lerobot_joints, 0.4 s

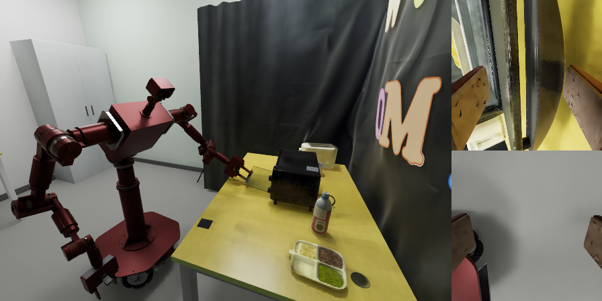R joints 117 -75 -87 -76 18 53 -9, 320 -412 -319, 12 -1 -99, 2 -100 1, 74. L joints 14 62 -24 -102 22 72 9, 731 352 51, 88 11 -47, -46 -7 -88, 50. Base. Camera 1145 -724 641, -44 83 -34, 88 47 0
{"right_j1.pos": 117.3, "right_j2.pos": -75.1, "right_j3.pos": -87.0, "right_j4.pos": -76.5, "right_j5.pos": 18.0, "right_j6.pos": 52.6, "right_j7.pos": -8.8, "right_grip.pos": 100, "left_j1.pos": 14.0, "left_j2.pos": 61.7, "left_j3.pos": -24.0, "left_j4.pos": -102.4, "left_j5.pos": 21.9, "left_j6.pos": 72.1, "left_j7.pos": 9.1, "left_grip.pos": 68, "forward.pos": 0.0, "left.pos": 0.0, "turn_left.pos": 0.0}

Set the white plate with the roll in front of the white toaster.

{"right_j1.pos": 117.3, "right_j2.pos": -75.1, "right_j3.pos": -87.0, "right_j4.pos": -76.5, "right_j5.pos": 18.0, "right_j6.pos": 52.6, "right_j7.pos": -8.8, "right_grip.pos": 100, "left_j1.pos": 7.1, "left_j2.pos": 61.0, "left_j3.pos": -27.6, "left_j4.pos": -106.9, "left_j5.pos": 11.0, "left_j6.pos": 77.6, "left_j7.pos": 17.7, "left_grip.pos": 34, "forward.pos": 0.0, "left.pos": 0.0, "turn_left.pos": 0.1}
